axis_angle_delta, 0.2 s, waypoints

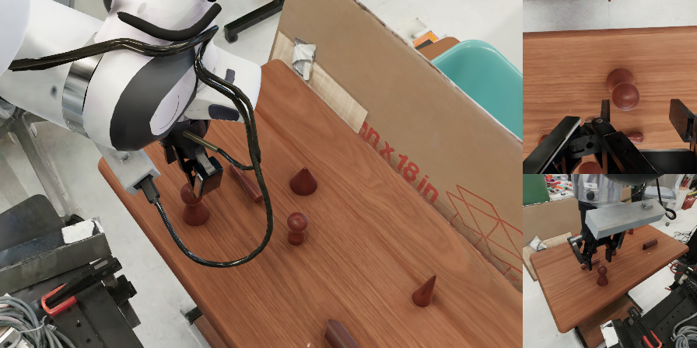R 486 163 95, -2 3 -100, -2 100 3, 58. Camera 326 -242 769, 30 44 -85, 83 -56 0

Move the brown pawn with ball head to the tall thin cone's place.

position: -0.2 -0.8 0.3; rotation: -0.80 -0.48 -0.36 2.5; gripper: 5.9
